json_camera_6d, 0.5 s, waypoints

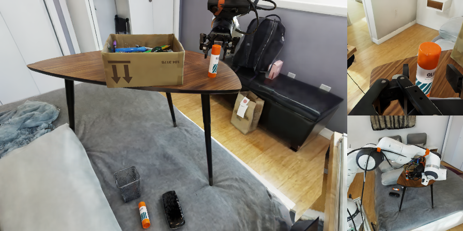R 138 -198 610, -28 82 -49, -96 -20 22, 51. Camera 275, 2 -80 -60
{"arm": {"position": [0.138, -0.198, 0.610], "rotation": [-0.085, -0.530, -0.844, -0.956, -0.197, 0.219], "gripper": 0.051}}

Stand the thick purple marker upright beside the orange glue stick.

{"arm": {"position": [0.113, -0.251, 0.599], "rotation": [0.367, -0.216, -0.905, -0.930, -0.051, -0.365], "gripper": 0.051}}
